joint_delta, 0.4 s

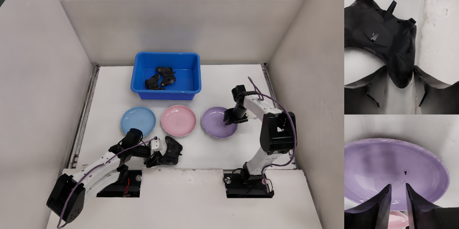R joints 7 99 64 -53 3 84, 300 -239 45, 4 -4 -100, -98 -21 -3, 22. L joints -30 44 8 -12 49 26, 91 115 37, 1 -88 -48, -97 -12 21, 45. Camera -175 39 967, 49 2 -87, 3 -100 -1

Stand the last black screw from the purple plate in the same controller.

R495504498484499498501 L500500500500500500497
